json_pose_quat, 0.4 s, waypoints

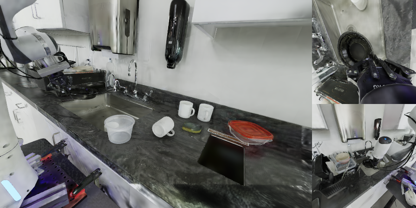R 376 -356 72, -12 -37 -92, 23 89 -38, 12. Camera -461 -2 336, 48 -80 -35, -84 -54 10
{"arm": {"position": [0.376, -0.356, 0.072], "rotation": [0.035, -0.124, -0.973, 0.193], "gripper": 0.012}}

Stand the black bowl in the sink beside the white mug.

{"arm": {"position": [0.326, -0.421, 0.060], "rotation": [0.008, -0.025, -0.978, 0.206], "gripper": 0.000}}
